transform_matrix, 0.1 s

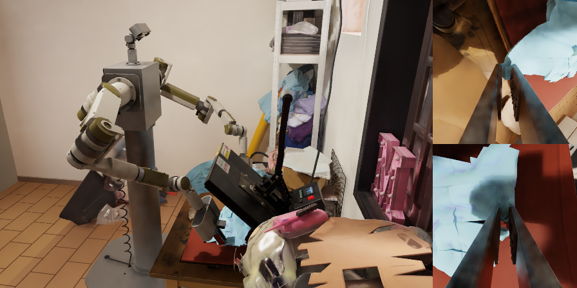R 441 -415 116, 43 19 -88, -14 -95 -27, 9. L 508 -69 139, 3 -45 -89, -43 -81 40, 8. Camera 532 -1494 905, -10 93 -34, 99 10 0
right matrix: 0.890 -0.143 0.432 0.441 -0.244 -0.952 0.187 -0.415 0.385 -0.272 -0.882 0.116; gripper: 0.009
left matrix: 0.900 -0.434 0.027 0.508 -0.376 -0.808 -0.452 -0.069 0.218 0.397 -0.891 0.139; gripper: 0.008

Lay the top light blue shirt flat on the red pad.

right gripper: 0.000
left matrix: 0.900 -0.434 0.027 0.509 -0.376 -0.809 -0.452 -0.069 0.218 0.397 -0.891 0.138; gripper: 0.022
